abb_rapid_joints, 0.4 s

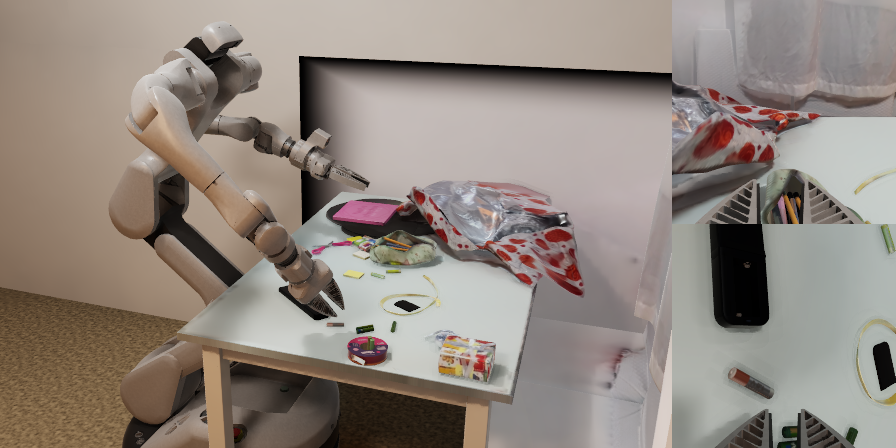R joints 65 -77 -157 -89 -21 41 1, 447 -276 65, 26 59 -76, 54 56 62, 16. L joints 128 -3 -8 -163 -5 17 -5, 342 253 211, 93 -1 -36, -1 -100 1, 26. Camera 975 -1732 845, -32 88 -34, 94 34 0
T_ROB_R: MoveAbsJ [64.8,-76.6,-156.9,-88.9,-21.1,41.4,1.4], vmax, fine, tool0;
T_ROB_R: g_MoveTo 16.2;
T_ROB_L: MoveAbsJ [127.6,-2.7,-7.6,-163.3,-5.3,16.6,-5.2], vmax, fine, tool0;
T_ROB_L: g_MoveTo 26.4;

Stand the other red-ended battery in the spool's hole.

T_ROB_R: MoveAbsJ [74.8,-67.3,-157.3,-110.2,-46.0,33.3,17.7], vmax, fine, tool0;
T_ROB_R: g_MoveTo 15.6;
T_ROB_L: g_MoveTo 27.1;
